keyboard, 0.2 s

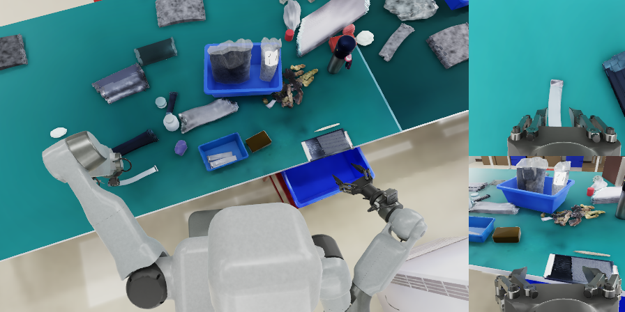R 408 1131 288, -42 56 71, 87 1 50, 89. L -528 1282 285, -24 97 -3, -15 -1 99, 37. Camera 1326, -1 96 29, 100 1 0

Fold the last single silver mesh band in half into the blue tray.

L> a12 f6 s4 e5
